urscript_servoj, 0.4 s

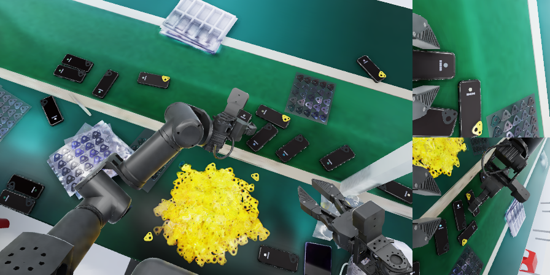R joints 28 -56 -31 -145 -58 51 21, 399 -199 182, 55 61 -57, 75 -67 0, 36. L joints -40 11 -31 -84 67 65 49, 597 25 17, 57 -12 -82, -20 -98 0, 58. Camera 152 -13 950, 35 13 -93, 35 -94 0
servoj([0.4967, -0.9837, -0.5409, -2.5326, -1.0154, 0.8917, 0.3608]) # right
rq_move(170) # right
servoj([-0.6919, 0.1919, -0.5449, -1.4600, 1.1631, 1.1406, 0.8549]) # left
rq_move(118) # left

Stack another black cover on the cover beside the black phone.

rq_move(169) # right
servoj([-0.6886, 0.1963, -0.5472, -1.4595, 1.1597, 1.1357, 0.8550]) # left
rq_move(254) # left
